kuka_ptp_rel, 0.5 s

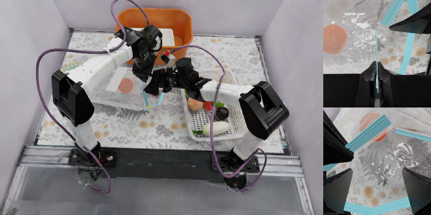R joints 41 98 55 18 -26 25, 293 66 134, 33 86 -39, 68 -50 -54, 85. L joints -37 102 101 -71 -5 -19, 297 91 185, 29 -12 -95, -29 -96 3, 2. Camera -180 20 853, 46 0 -89, 4 -100 2

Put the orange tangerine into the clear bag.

R: PTP_REL {A1 -3.99, A2 -11.71, A3 -2.97, A4 -9.89, A5 -3.54, A6 -2.14}
R: GRIP(86.2)
L: GRIP(0.2)
